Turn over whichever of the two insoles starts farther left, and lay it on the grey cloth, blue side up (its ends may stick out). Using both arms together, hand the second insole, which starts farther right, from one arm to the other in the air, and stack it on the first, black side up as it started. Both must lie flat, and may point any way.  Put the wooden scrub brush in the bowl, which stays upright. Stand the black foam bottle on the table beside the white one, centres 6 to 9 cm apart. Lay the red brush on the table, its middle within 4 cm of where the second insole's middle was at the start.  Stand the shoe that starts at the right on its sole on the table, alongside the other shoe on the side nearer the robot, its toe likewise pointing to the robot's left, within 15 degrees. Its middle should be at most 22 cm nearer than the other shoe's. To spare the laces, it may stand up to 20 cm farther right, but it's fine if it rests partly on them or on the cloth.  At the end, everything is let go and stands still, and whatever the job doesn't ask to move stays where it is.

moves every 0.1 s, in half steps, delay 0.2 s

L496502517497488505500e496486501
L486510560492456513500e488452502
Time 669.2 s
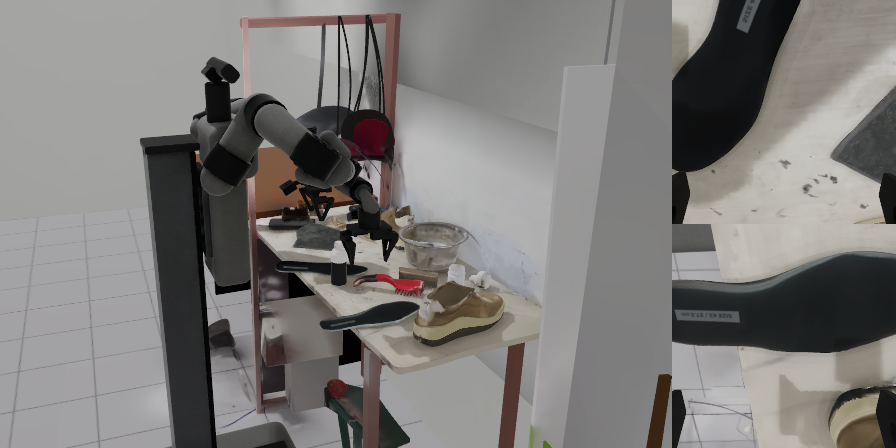C520 R521674645500600498594500533089e490586576 L486673733501600502464498593089e410604767

L481508628490416517500e477408497
L475492697498386512500e468380488
L471462742510378501500e467374478
L462442735519392491500e470390472
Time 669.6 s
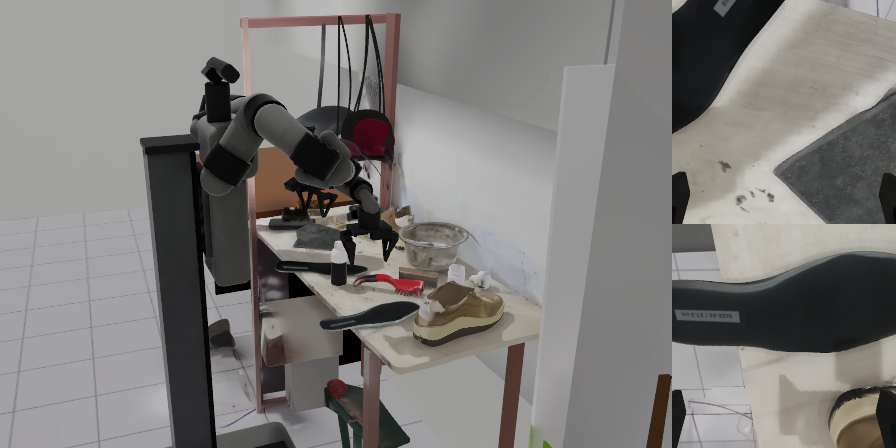C520 R521674645500600498594500533089e490586576 L484674744493600494437500578089e408597767

L468444664519430489500e479426477
L489466568509474493500e490464489
L495498509
L488520488
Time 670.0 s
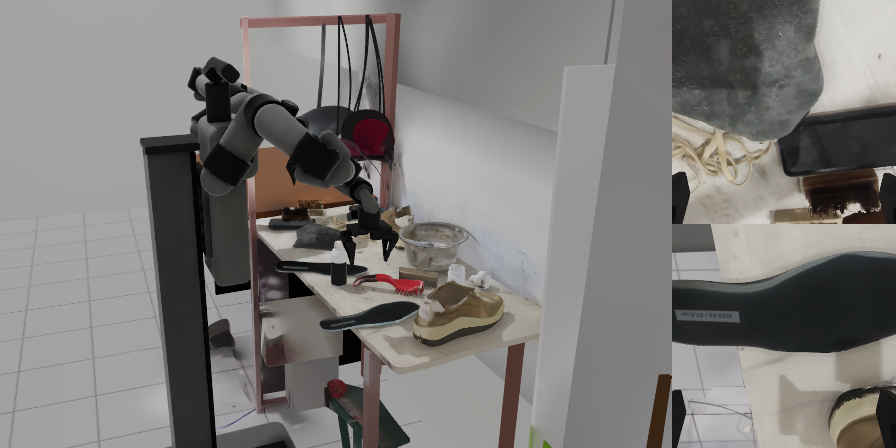C520 R521674645500600498594500533089e490586576 L479664789500600501401500514089e403576762

L494512489
L499504492
L499502494
hold
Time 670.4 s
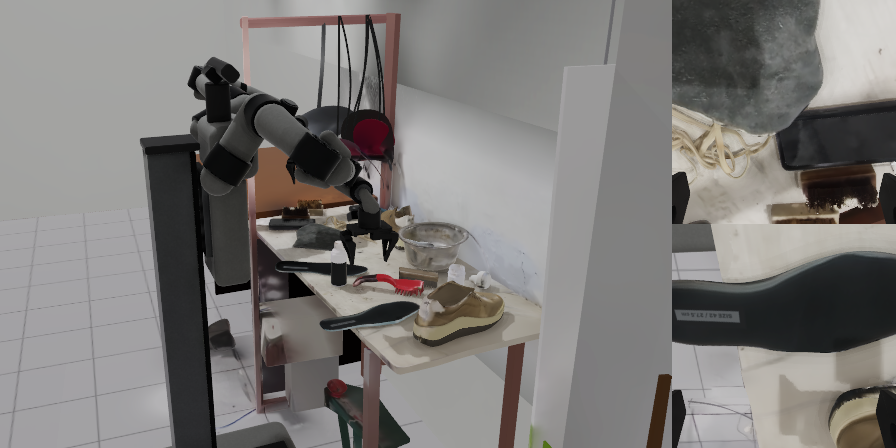C520 R521674645500600498594500533089e490586576 L478665789500600501401500513089e403575762

hold
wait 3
R493506523505496503500e509512505
R475518582519486509500e529542520
R451526654537474519500e548580540
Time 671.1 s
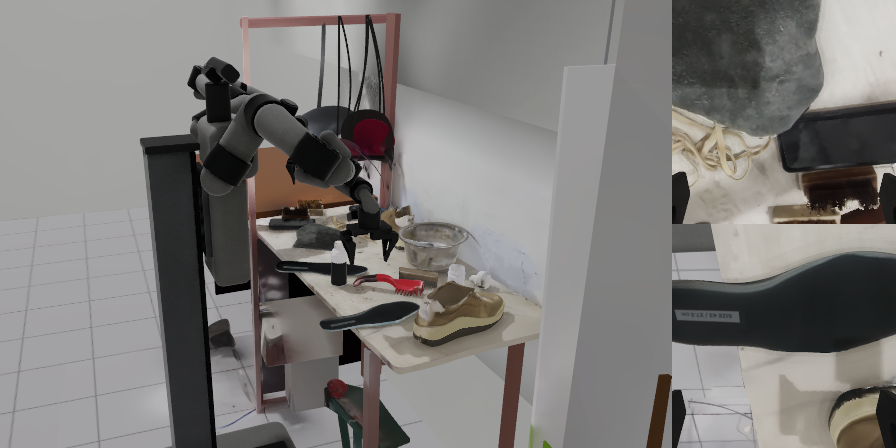C520 R521674645500600498594500533089e490586576 L478665789500600500401500513089e403575762

R423524700550470527500e554608555
R412504708556474529500e545618562
R418486681552480525500e528604557
R445482617535490517500e514570541
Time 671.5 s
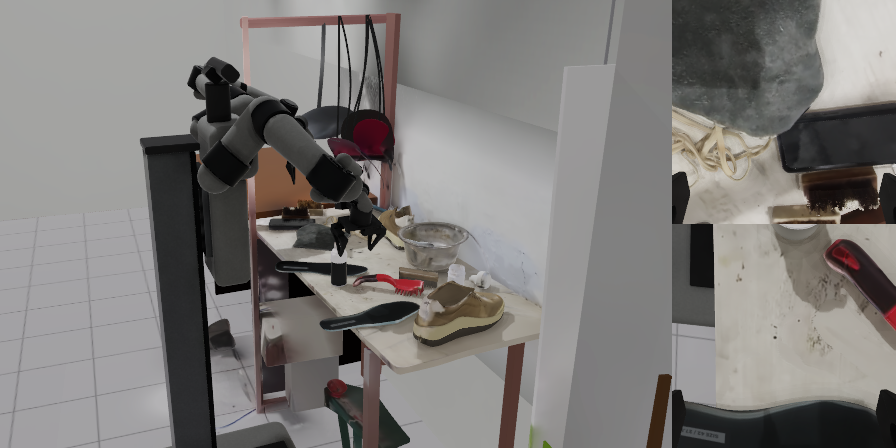C520 R511677676485596524587502548089e498601584 L478665789500600500401500513089e403575762

R479492549515498508500e504532518
R500500512
R506502501
R506502501
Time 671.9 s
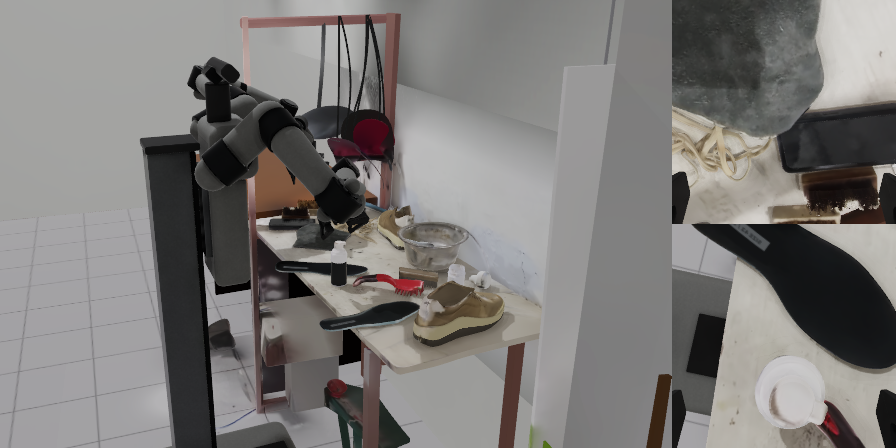C520 R501674696473587541583500555089e501614591 L478665789500600500401500513089e403575762

R506500501
R506500501
hold
hold
hold
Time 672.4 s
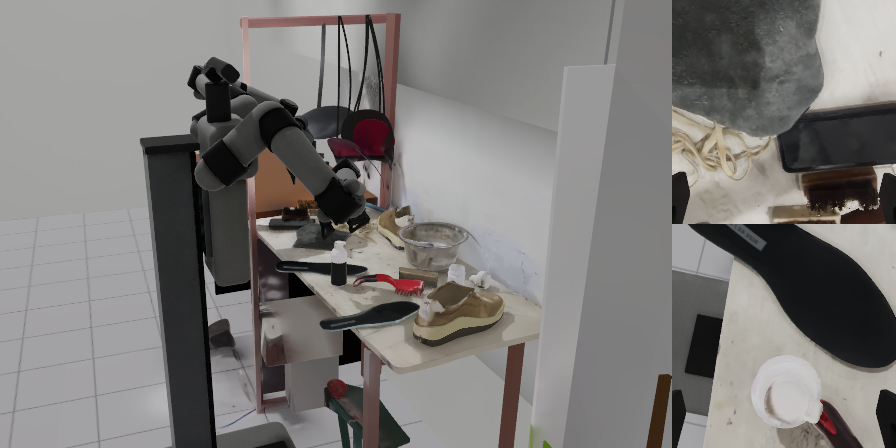C520 R502674696473587541584500555089e501614591 L478665789500600500401500513089e403575762

hold
R500512500500500500492
R500524500500500500492
R500544500
R496556503
R492562503e498520512
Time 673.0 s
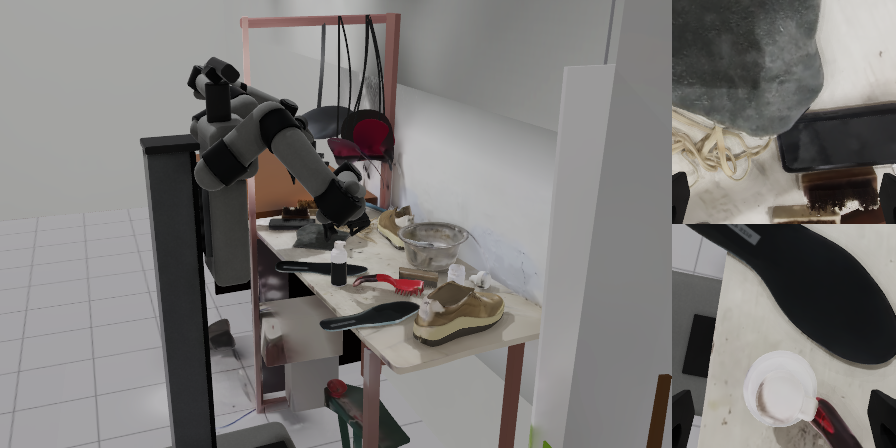C520 R503677696474587542584499554081e501615591 L478665789500600500401500513089e403575762

R492560503e498518512
R496546503
R494534503
R492518501500498500460
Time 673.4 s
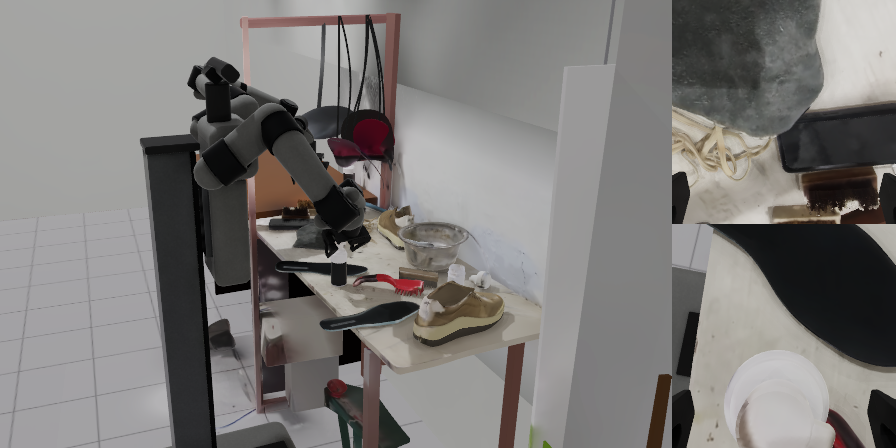C520 R503689696474587542584500554081e501619593 L478665789500600500401500513089e403575762

R494508501500498500460
R494500503500498500460
R494502503500498500460
R496502501500498500460
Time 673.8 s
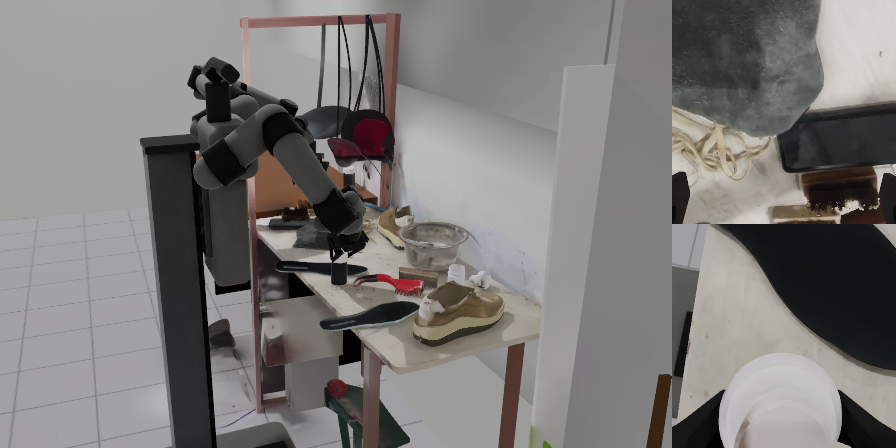C520 R503692696474587542584500554046e500621593 L478665789500600500401500513089e403575762

R496502501500498500460
R496502501498498500460
R499480504
R501462506
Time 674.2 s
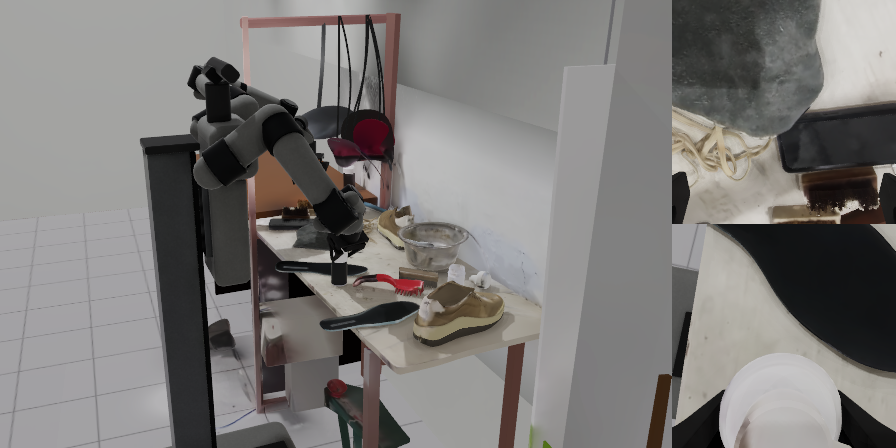C520 R503692696474587542584499554046e500621594 L478665789500600500401500513089e403575762

R511432525
R521410548
R533400564
R529404567
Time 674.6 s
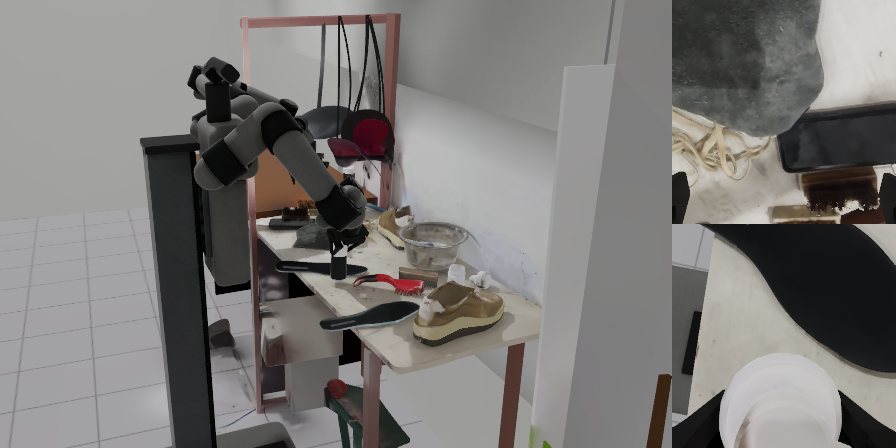C520 R504685698473588540584502554046e502618596 L478665789500600500401500513089e403575762

R531412564
R535412562
R524426553
R516442540
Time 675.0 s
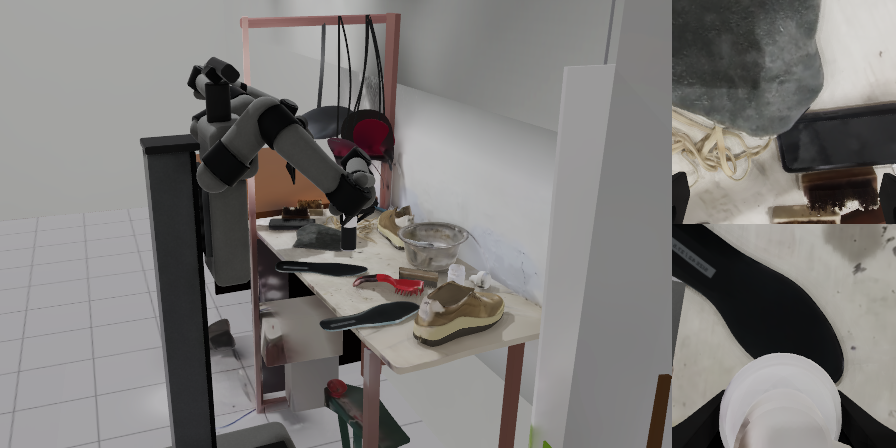C520 R511668711474588540584500554046e508614606 L478665789500600500401500513089e403575762

R506470517
R503484506
R498494500
R498496498
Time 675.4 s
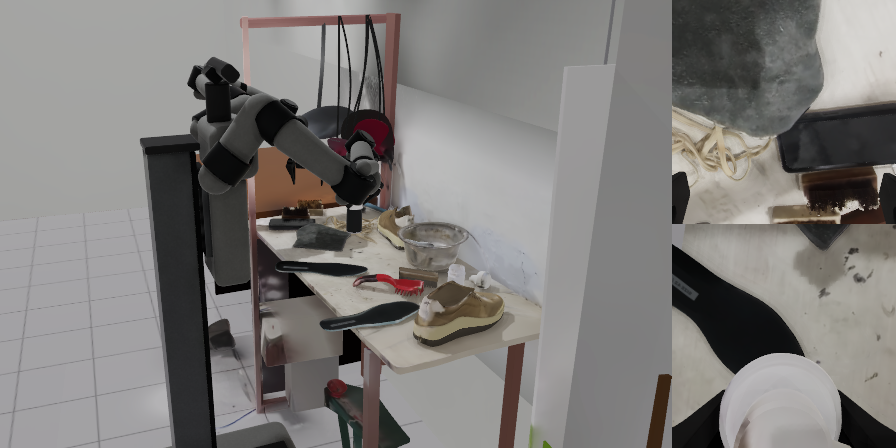C520 R514660717474587541584499555046e510611613 L478665789500600500401500513089e403575762

R498494500
R498494500
R500494500
R502496500
hold
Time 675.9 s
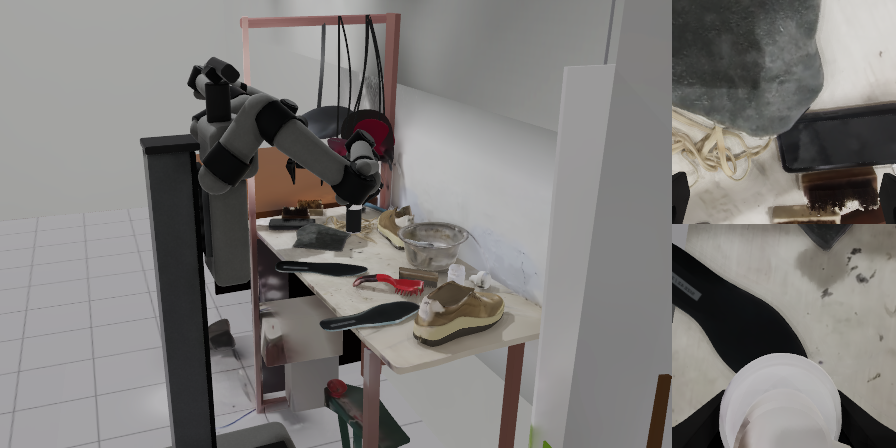C520 R514659717473587541584500555046e510611613 L478665789500600500401500513089e403575762

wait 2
R519496505504508499490e500504500
R573488518509526495490e501512508
R651482528516550488490e502524518
R710484515518572485490e502534526
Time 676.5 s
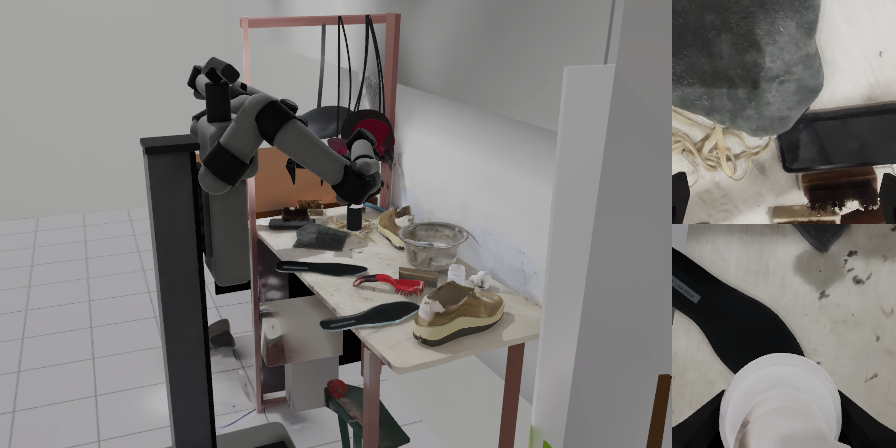C520 R517657718475587543586499552046e510611613 L478665789500600500401500513089e403575762

R742492481518588487490e500542530
R747510435515598494490e496546533
R727544390508602503490e494548533
R682584356502598514490e491548534
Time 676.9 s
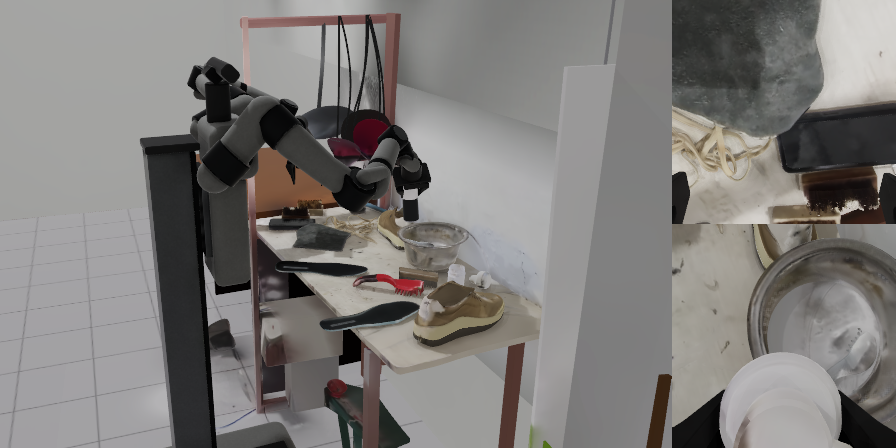C520 R562652717512580558599486499046e511616618 L478665789500600500401500513089e403575762

R622612346497586521490e488546530
R567622357493572525490e487540524
R525610390491554523490e489530520
R503572437494530515490e492520515
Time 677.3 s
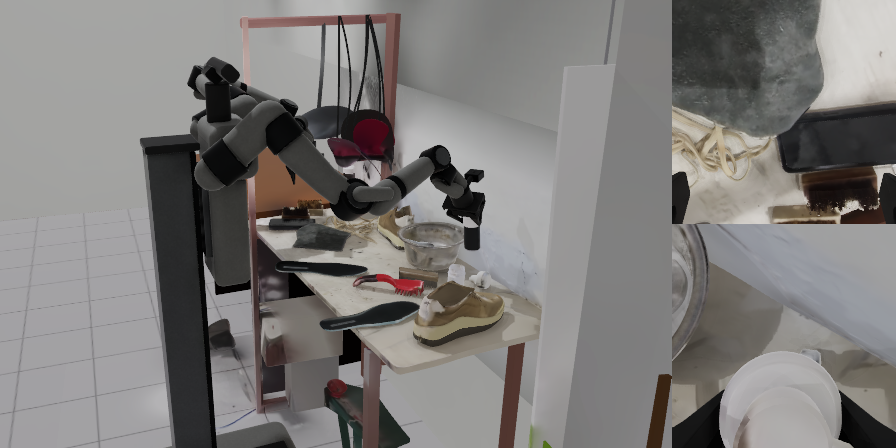C520 R596663691538581545581494442046e510624623 L478665789500600500401500513089e403575762

R498530482497510506490e497510508
hold
R502496502
R503498495
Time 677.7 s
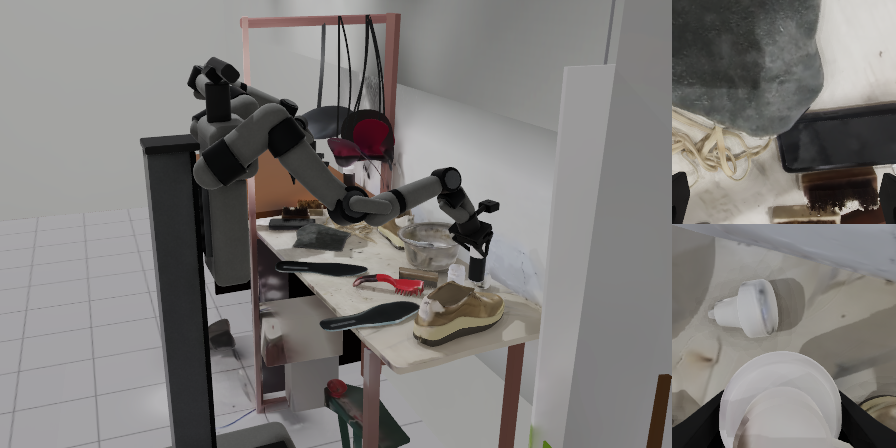C520 R598680676537587531564500423046e508629626 L478665789500600500401500513089e403575762

R501500496
R501500496
hold
R502512498
R502524498
R500542500
R498554502
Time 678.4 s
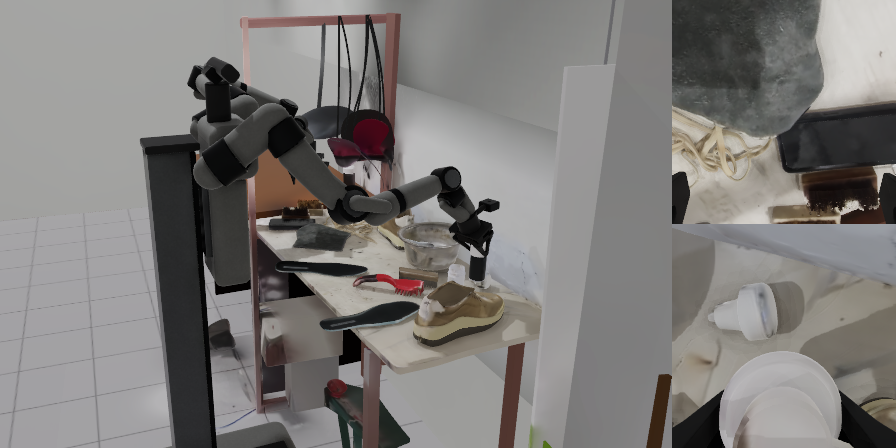C520 R599680676538587531564499423046e508629627 L478665789500600500401500513089e403575762

R494554501
R496546501
R500528502
R501514504
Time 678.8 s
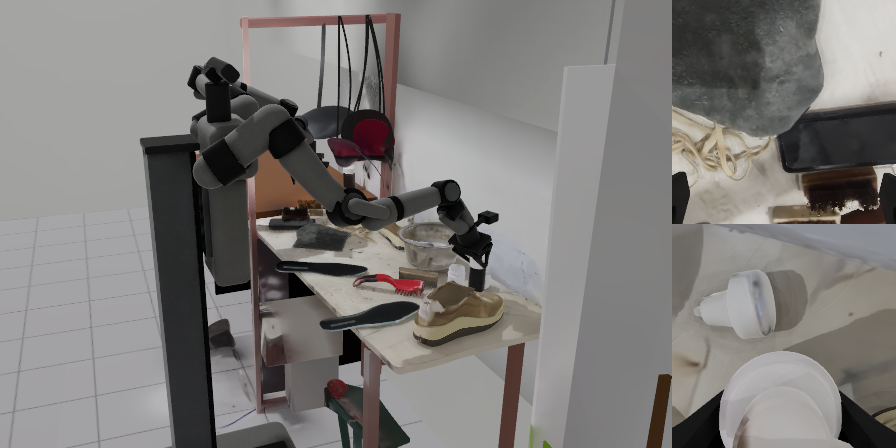C520 R599689675538587531564500423046e507630628 L478665789500600500401500513089e403575762

R501504504502500498524
R500504500500502500524
R500502500500502500522
R499502504500500500505
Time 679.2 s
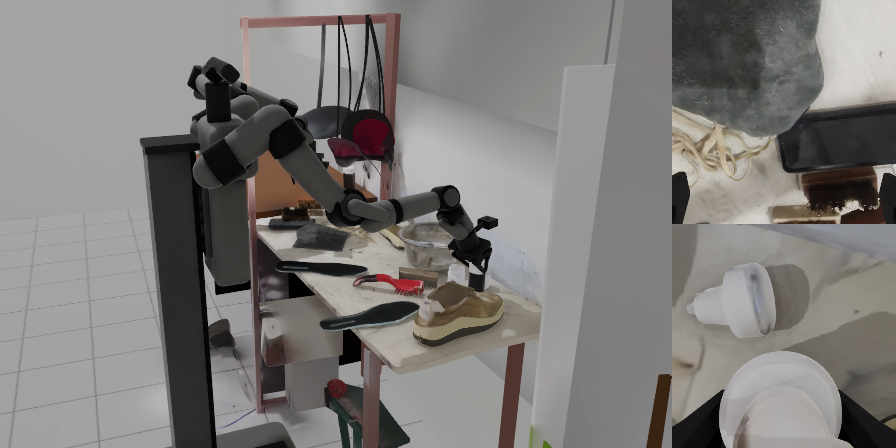C520 R599692676538587531564500423047e507631629 L478665789500600500401500513089e403575762

R498504502
R498504502
R498504502
R498484502
R498462500
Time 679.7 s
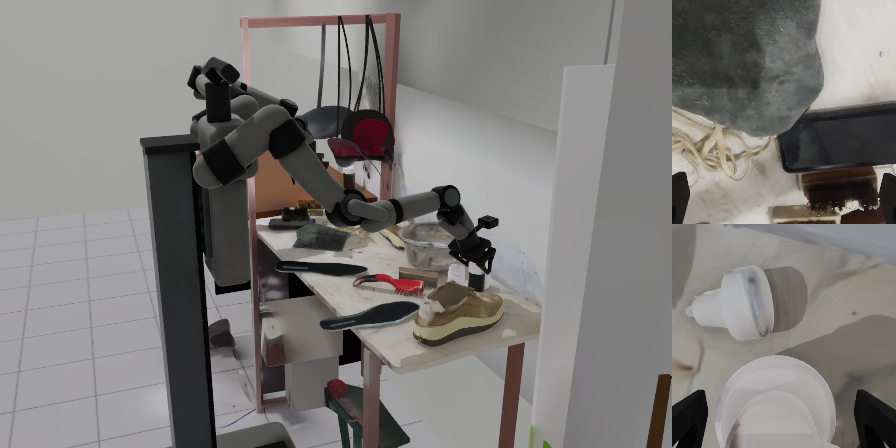C520 R599691676538587531563500423068e507631629 L478665789500600500401500513089e403575762

R502426502
R506404497
R512394496499500496494
R514394496499498496494
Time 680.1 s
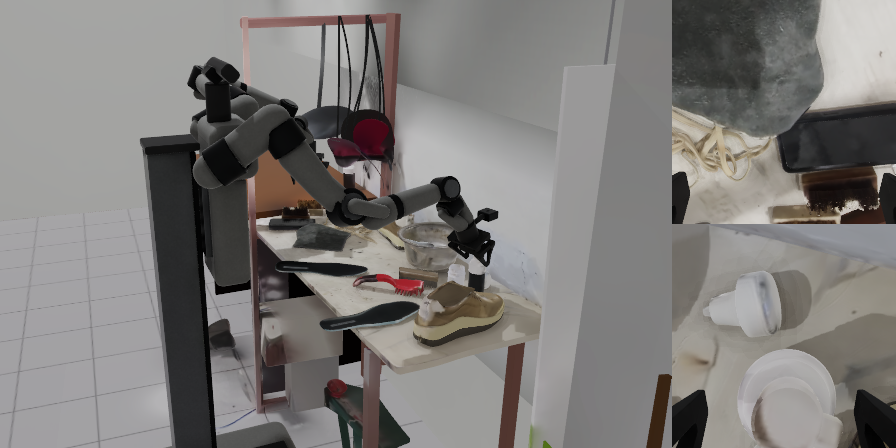C520 R598684676537588531563501422068e507629628 L478665789500600500401500513089e403575762

R511418494
R510436497
R500466502
R496490501
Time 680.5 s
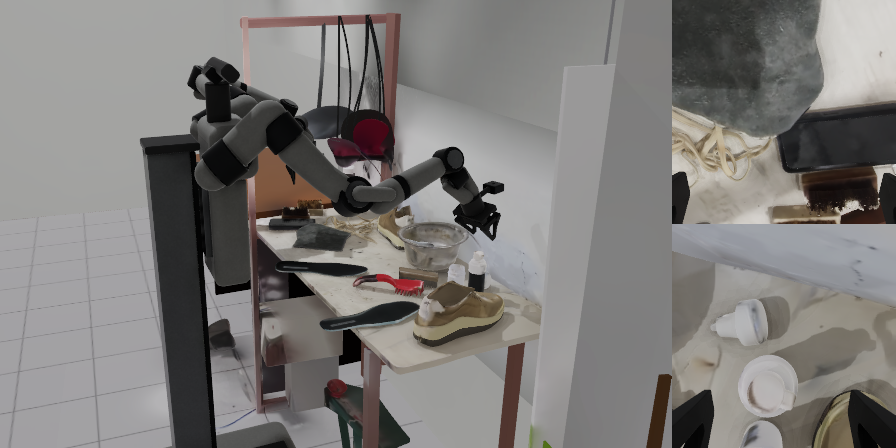C520 R601665675540587530563498422062e510623626 L478665789500600500401500513089e403575762

R496500501
R496500503
R496500503
hold
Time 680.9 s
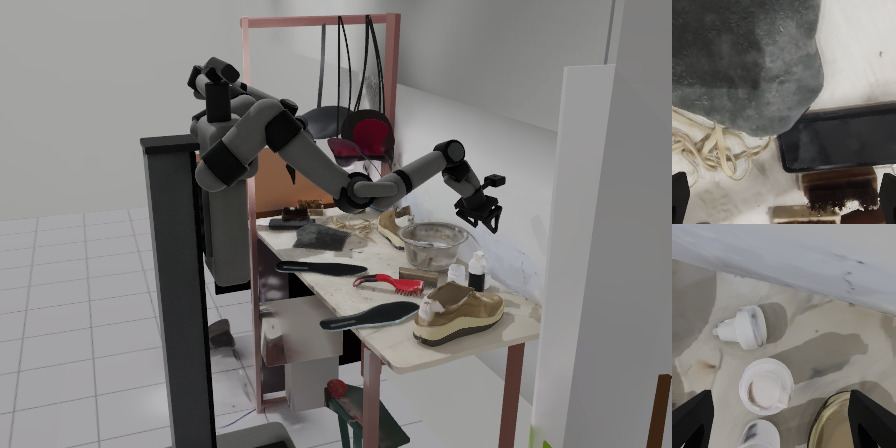C520 R602662675540587530563498422062e511621626 L478665789500600500401500513089e403575762

hold
hold
hold
hold
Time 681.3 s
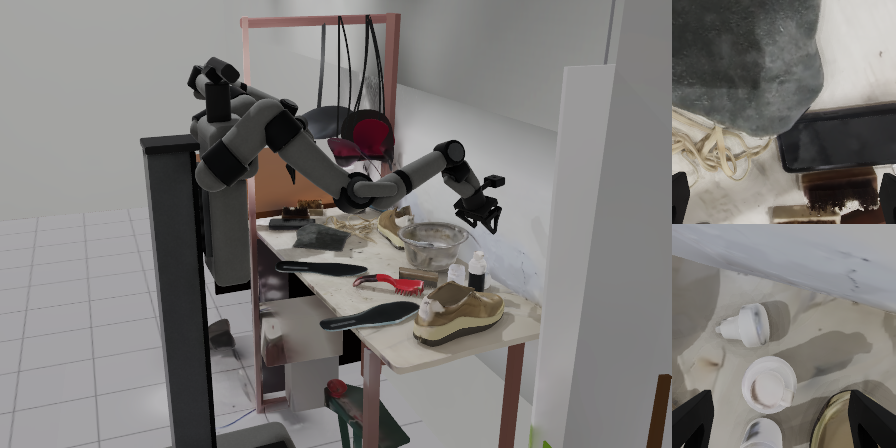C520 R601662675539587530563499423062e511621626 L478665789500600500401500513089e403575762

R493510511504500501500e497512506
R476530544510502503500e485540522
R452554579519508505500e468574547
R431574600526516511500e449598570
R418580594530524516500e428606581
R418580564529534520500e415598583
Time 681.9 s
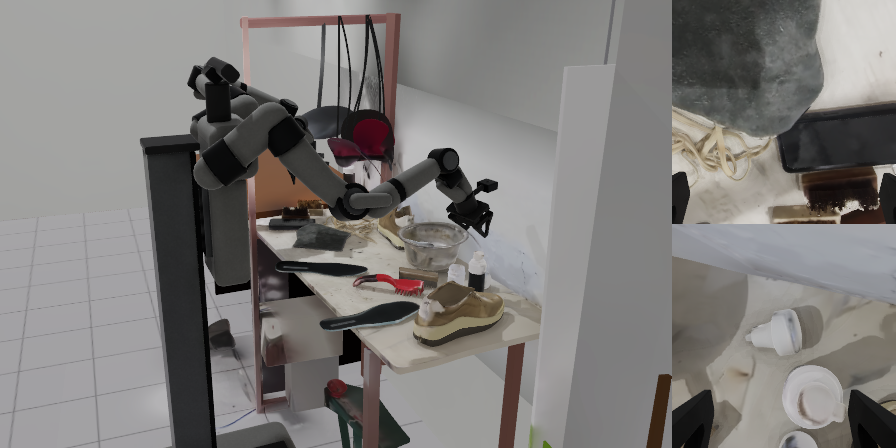C520 R596669684539585536560507420062e506630631 L478665789500600500401500513089e403575762

R421580529525542523500e408582581
R428576502520542526500e413562573
R438566486513536524500e429540556
R459542483506526517500e455520537
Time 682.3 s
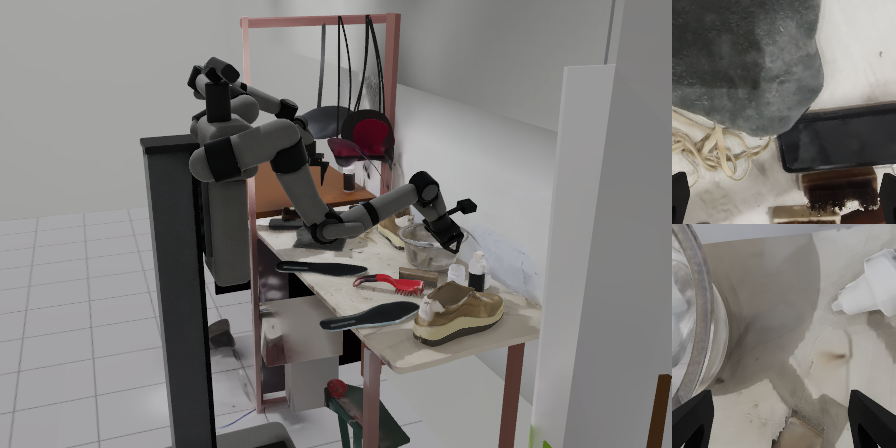C520 R580684694537582543537529412062e492648646 L478665789500600500401500513089e403575762

R484516490503512508500e480506517
hold
R506494497
R504496497
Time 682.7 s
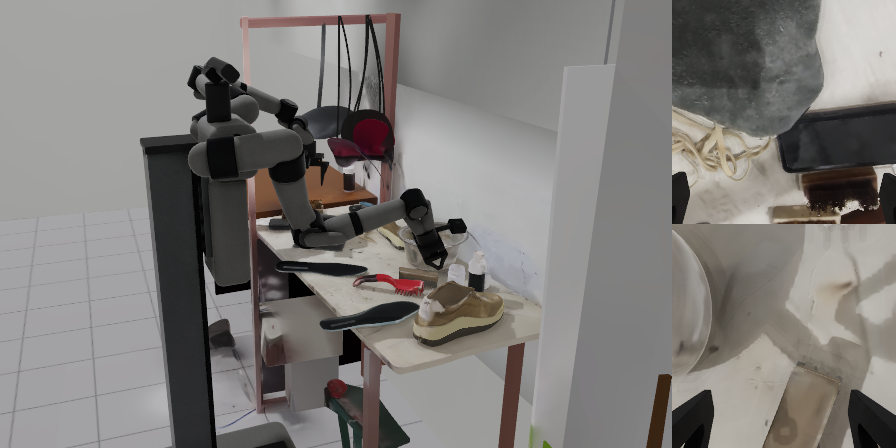C520 R572693692534584542522536409062e483653652 L478665789500600500401500513089e403575762

R504496497
R504496497
hold
hold
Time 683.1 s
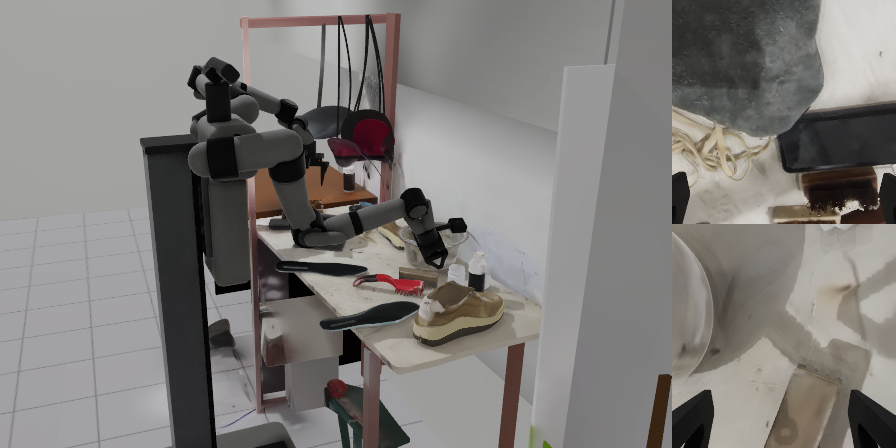C520 R573692692534584542521536409062e483653653 L478665789500600500401500513089e403575762

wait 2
R500508500
R498518500
R492536501500502500500
R486548504e479510509
R478562505499500504500e477512509
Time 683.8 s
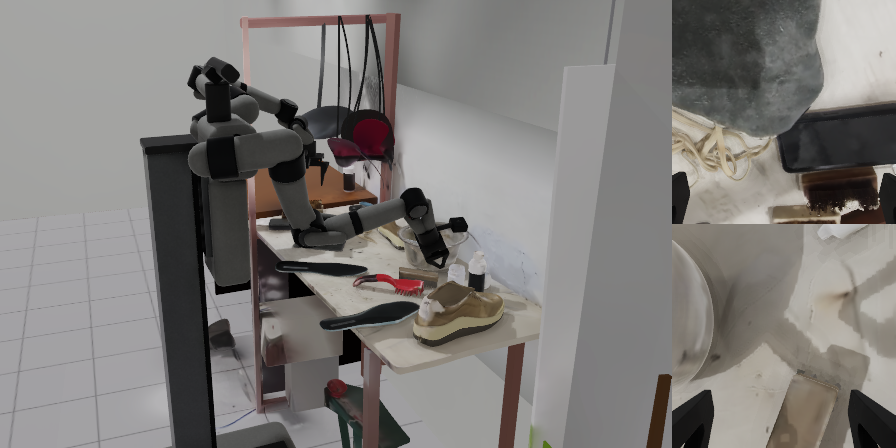C520 R574692692536583542521537409062e482653653 L478665789500600500401500513089e403575762

R478556513
R484542512500500502500
R485534510
R489524508500500502460
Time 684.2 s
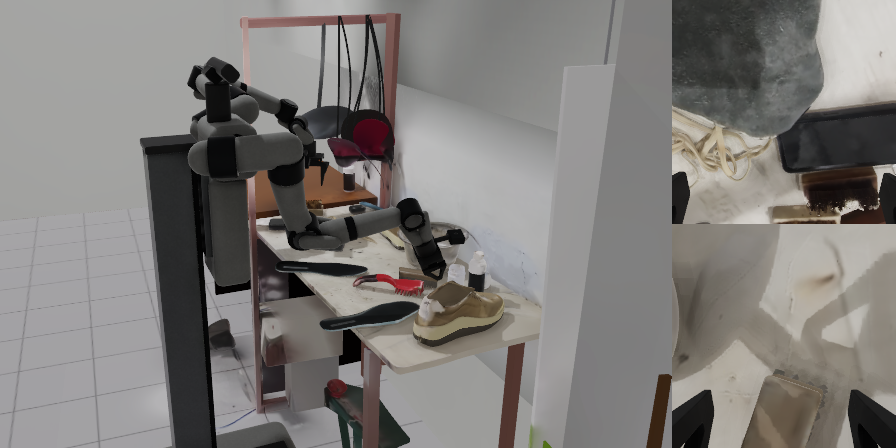C520 R572701691537584540519536408062e479655653 L478665789500600500401500513089e403575762

R491514507500498502460
R493508507500498502460
R493508507500498502466
R493508507500498502467
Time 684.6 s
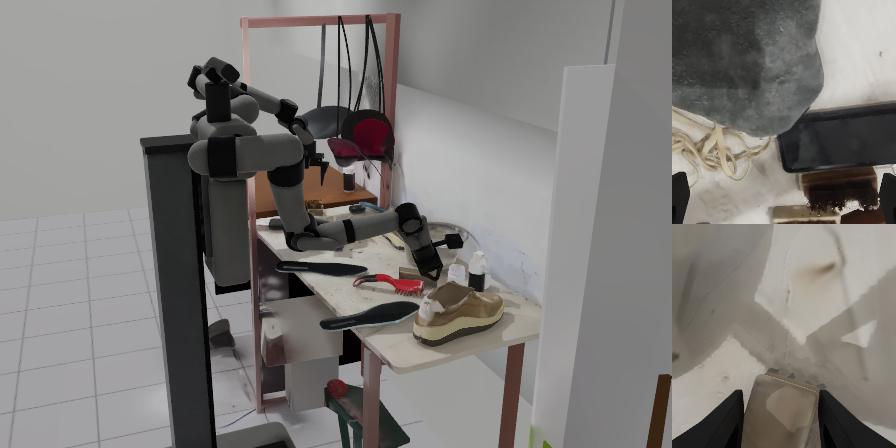C520 R572704692537584540518536408034e478655653 L478665789500600500401500513089e403575762

R493508505500498502467
R499490504
R504472501
R522444497
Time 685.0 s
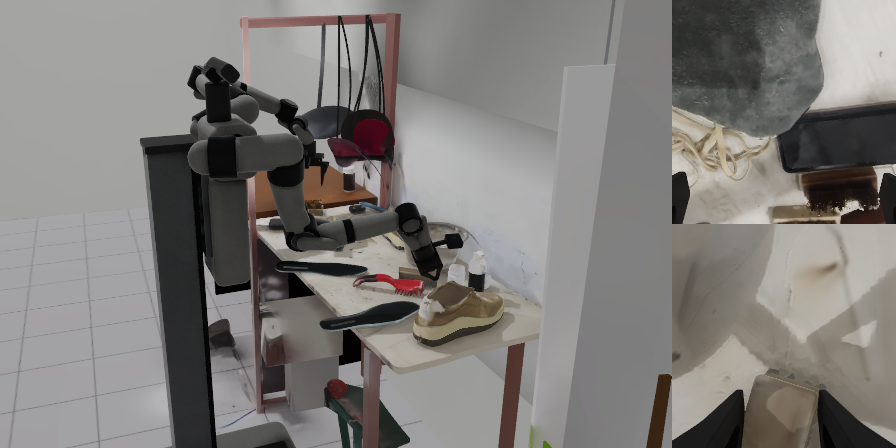C520 R572704692537584540518536409034e479655654 L478665789500600500401500513089e403575762

R542420496
R566418495499502496482
R574432498
R580442495
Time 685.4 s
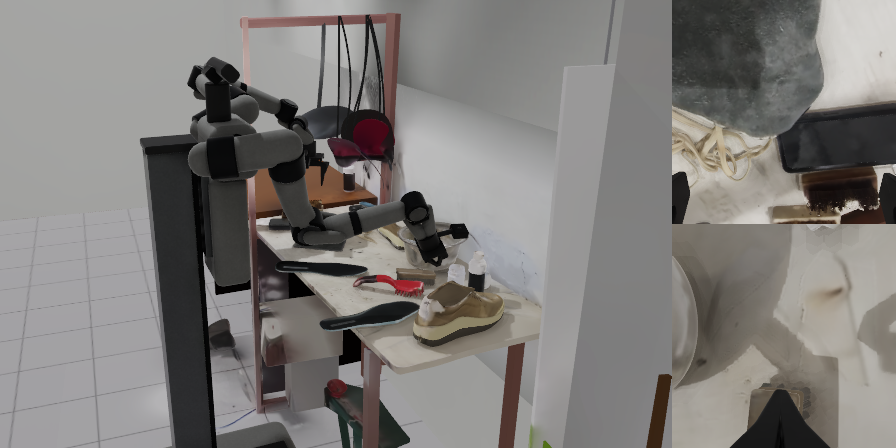C520 R576694692535584541519537409000e484651655 L478665789500600500401500513089e403575762

R500500500500500500500
R500500500
R494522497499500508500
R513496492
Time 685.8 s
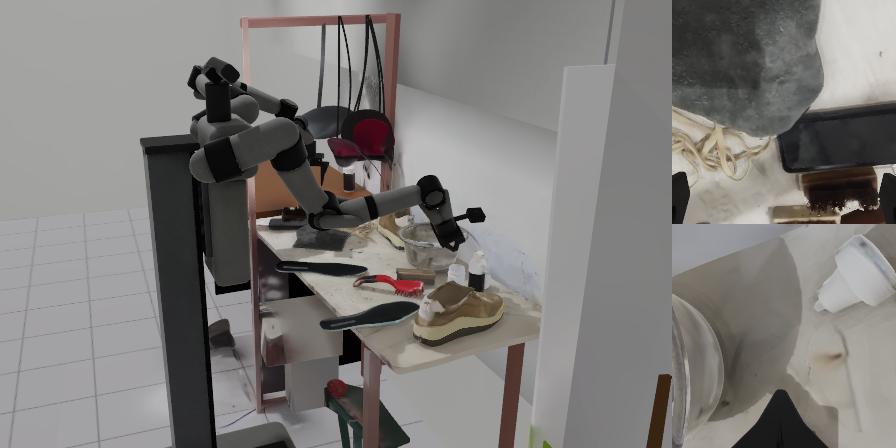C520 R586685693537583541520536409000e492642655 L478665789500600500401500513089e403575762

R517478494501502494500
R507490495
R505494495
R503498495
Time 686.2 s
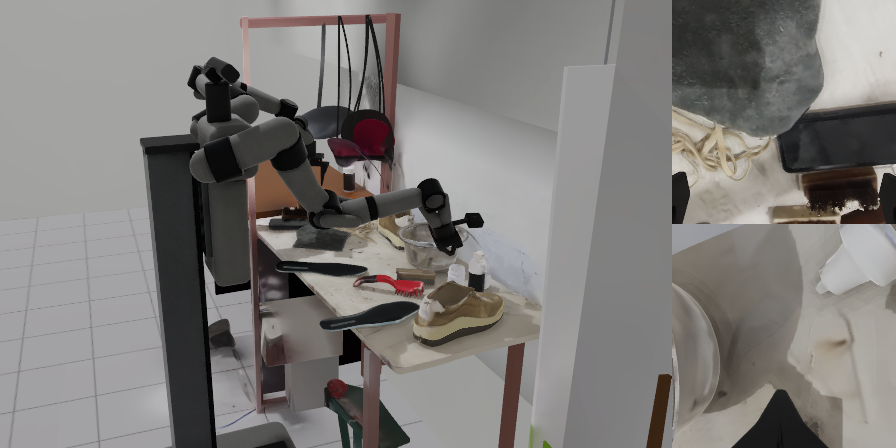C520 R583688694533585541519537409000e493641656 L478665789500600500401500513089e403575762

R502500498
R502500498
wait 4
R496502501498498500540
R490504501498498500540
R478506503498496500540
R473508506498494500532
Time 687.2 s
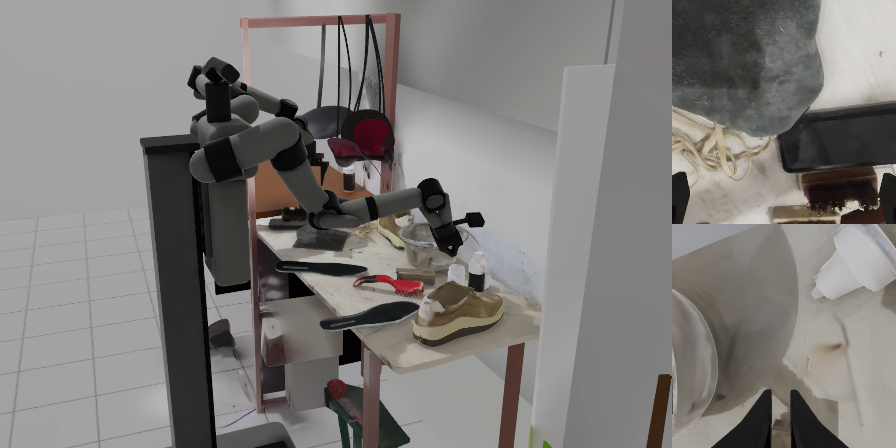C520 R584688693534584541519537409019e492642655 L478665789500600500401500513089e403575762

R478508505498496500518
R482508500498496502508
R484506502
R486504504498496500500
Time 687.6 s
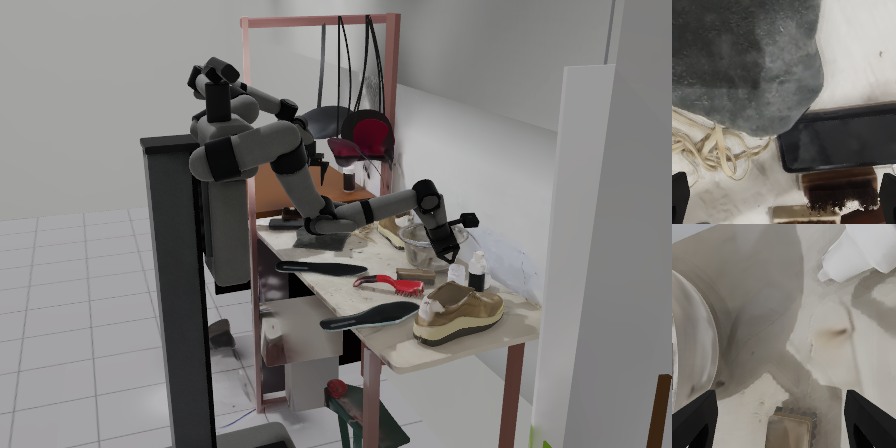C520 R580689693534585541521536409059e490645655 L478665789500600500401500513089e403575762

R485504506
R486504504
R488504502498496502500
R486504504
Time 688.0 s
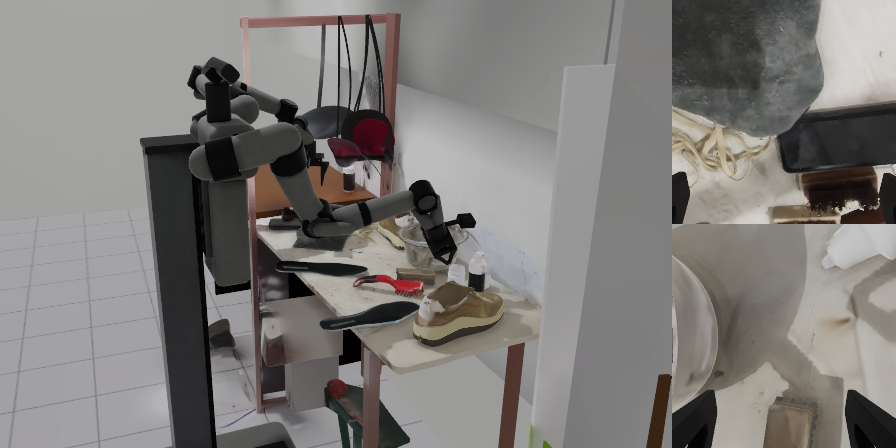C520 R578690693533585541523535409060e488647655 L478665789500600500401500513089e403575762

R489502506
R493502505
R494500503
R497498505
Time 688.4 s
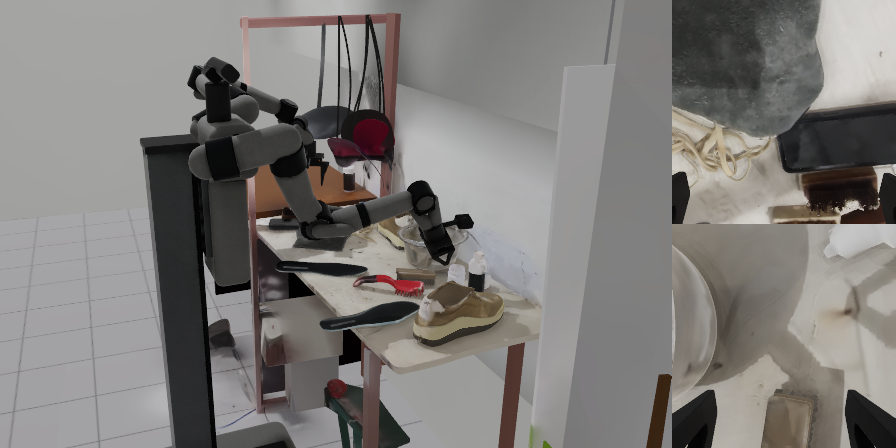C520 R577690693532585541524534409060e487648654 L478665789500600500401500513089e403575762

R497498505
R497498505
hold
hold
hold
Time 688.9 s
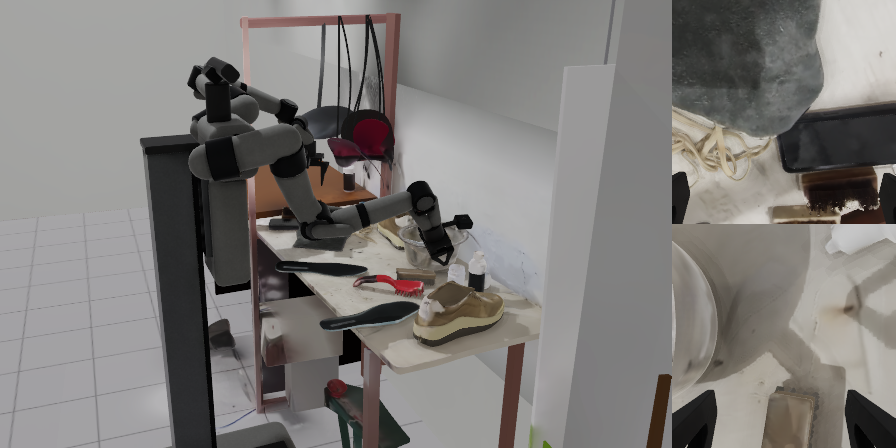C520 R576690694532585541524535409060e487648654 L478665789500600500401500513089e403575762

R490518503e493512491
R465558507498496500500e476534473
R440594504497496505500e460552459
R438594490497500508500e463546463
R470552486497502505500e481522478
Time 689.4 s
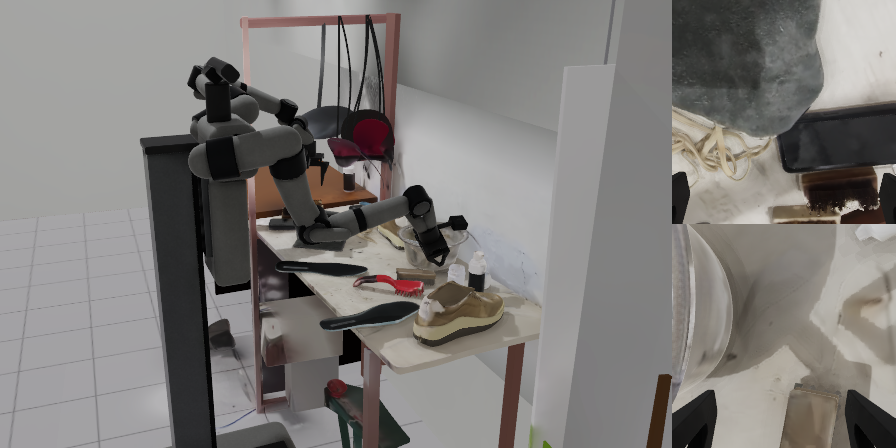C520 R572695697531585543527536411060e485651652 L478665789500600500401500513089e403575762

R495514493
R508494499
R506494499
R506496499
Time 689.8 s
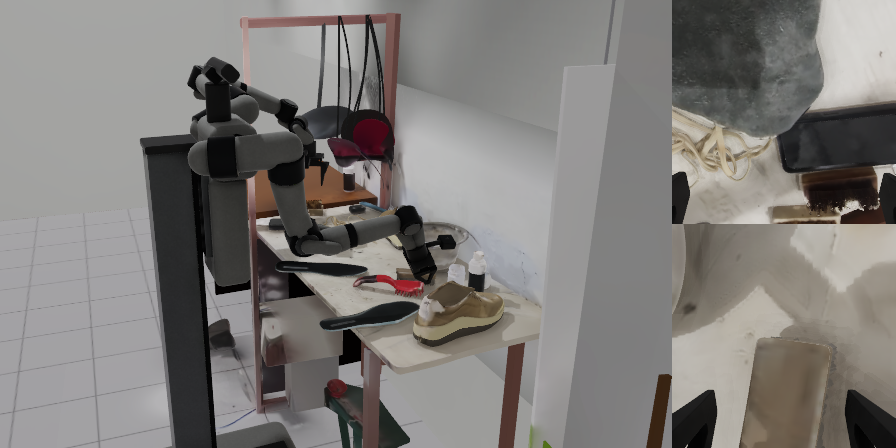C520 R565706696527587542525536410060e480656648 L478665789500600500401500513089e403575762

R506496499
R504496499
hold
hold
hold
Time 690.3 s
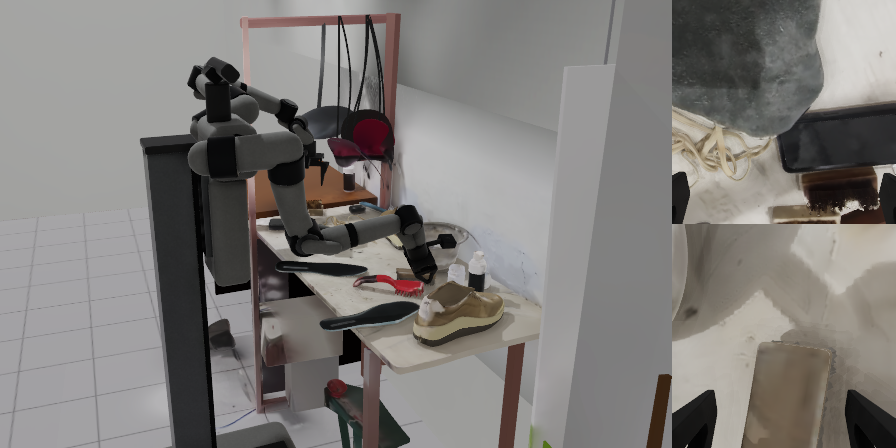C520 R565705696528586542525535410060e481656648 L478665789500600500401500513089e403575762

hold
R502500500500500500460
R502500500500500500460
R500500500500500502460
R498504498500500502467
R498506498500500502468
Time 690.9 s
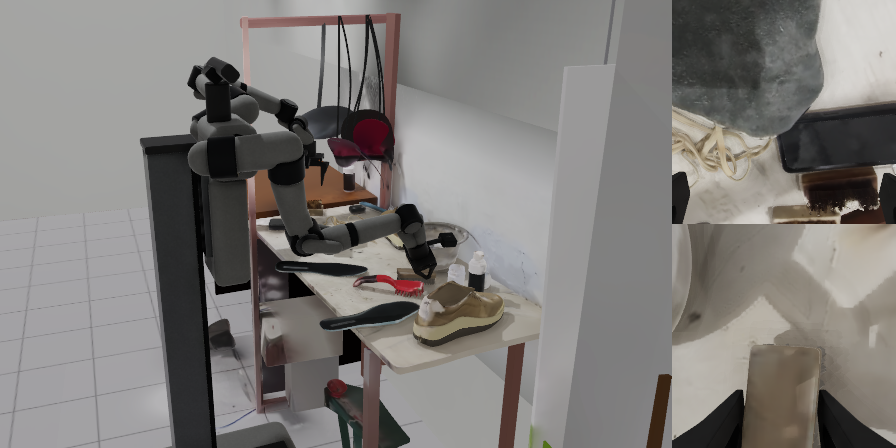C520 R566704696529586542525535410033e481656648 L478665789500600500401500513089e403575762

R498504498500500502468
R504492499
R512480498
R530462496
R540448496
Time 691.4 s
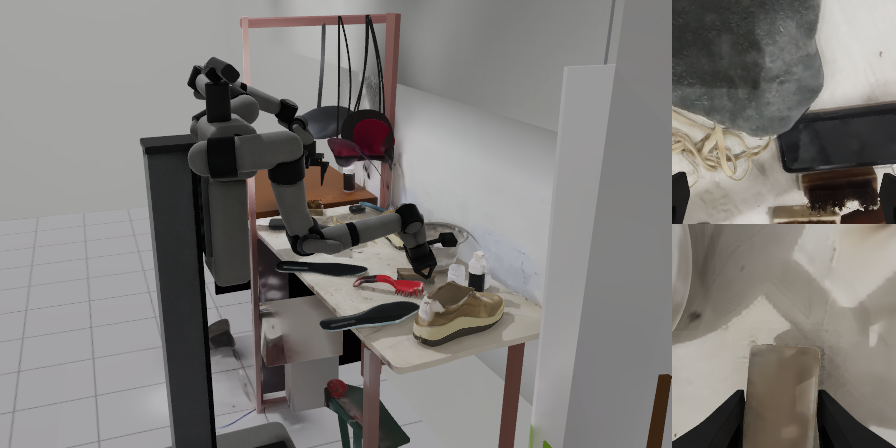C520 R566704696528587541525535410033e482655648 L478665789500600500401500513089e403575762

R548452497e536460523
R546464500e533460520
R535476503
R529480502
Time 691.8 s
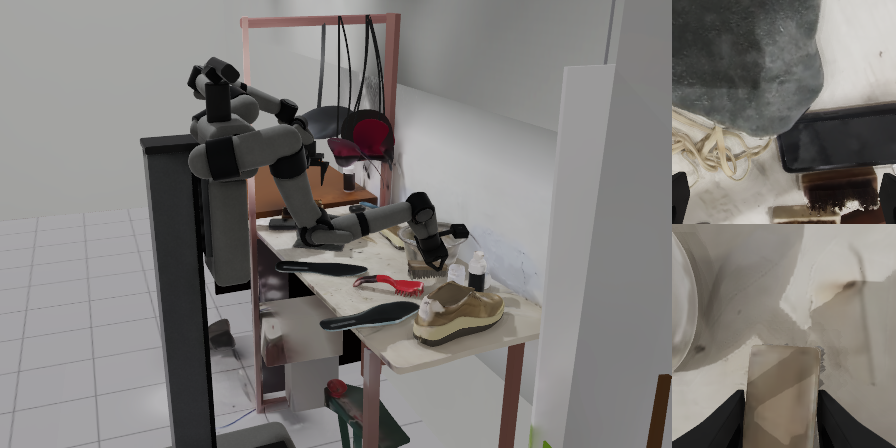C520 R573697693529587540525534409033e487650650 L478665789500600500401500513089e403575762

R524486497
R522492495
R519496493
R519496493
